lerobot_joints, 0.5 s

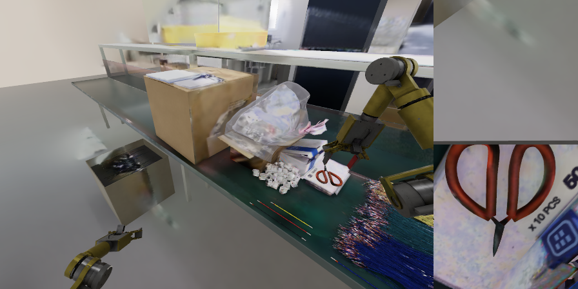R joints -19 76 -114 65 40 -122 34, 584 -457 103, 9 10 -99, 20 97 11, 82. L joints -79 -90 105 -100 19 44 -23, 569 423 -274, 74 1 -67, 2 -100 1, 83. Torso joints 27. Base. Camera 52 -2 533, 85 0 -53, 0 -100 -1
{"right_j1.pos": -18.9, "right_j2.pos": 76.5, "right_j3.pos": -114.2, "right_j4.pos": 65.3, "right_j5.pos": 40.0, "right_j6.pos": -121.8, "right_j7.pos": 33.8, "right_grip.pos": 99, "left_j1.pos": -79.4, "left_j2.pos": -90.2, "left_j3.pos": 105.0, "left_j4.pos": -100.3, "left_j5.pos": 19.3, "left_j6.pos": 44.1, "left_j7.pos": -23.2, "left_grip.pos": 100, "t1.pos": 27.0, "forward.pos": 0.0, "left.pos": 0.0, "turn_left.pos": 0.0}

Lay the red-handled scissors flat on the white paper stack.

{"right_j1.pos": -22.9, "right_j2.pos": 68.6, "right_j3.pos": -108.6, "right_j4.pos": 87.6, "right_j5.pos": 48.4, "right_j6.pos": -130.7, "right_j7.pos": 32.8, "right_grip.pos": 100, "left_j1.pos": -79.4, "left_j2.pos": -90.2, "left_j3.pos": 105.0, "left_j4.pos": -100.3, "left_j5.pos": 19.3, "left_j6.pos": 44.1, "left_j7.pos": -23.2, "left_grip.pos": 100, "t1.pos": 27.0, "forward.pos": 0.0, "left.pos": 0.0, "turn_left.pos": -0.1}
